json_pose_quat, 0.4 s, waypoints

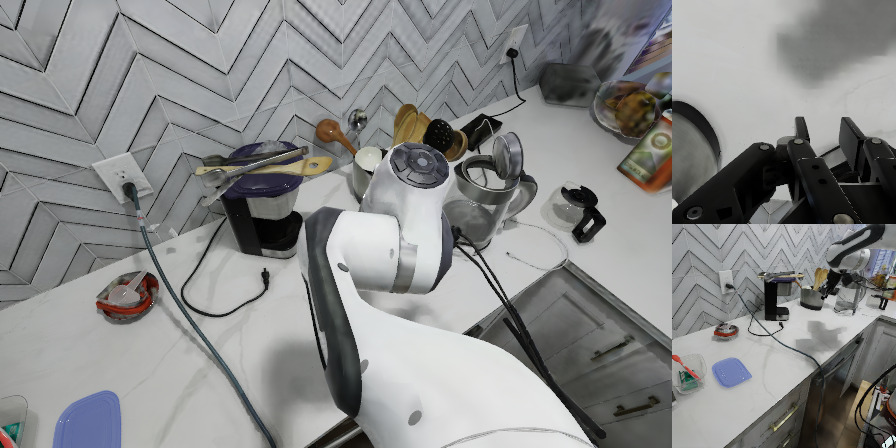R 496 -375 190, 30 -13 -95, 11 99 -10, 29. Camera 230 -74 761, 48 -40 -78, -64 -77 0
{"arm": {"position": [0.496, -0.375, 0.190], "rotation": [0.153, 0.046, 0.985, -0.058], "gripper": 0.029}}

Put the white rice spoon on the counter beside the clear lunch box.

{"arm": {"position": [0.605, -0.528, 0.217], "rotation": [0.226, 0.049, 0.967, -0.108], "gripper": 0.030}}
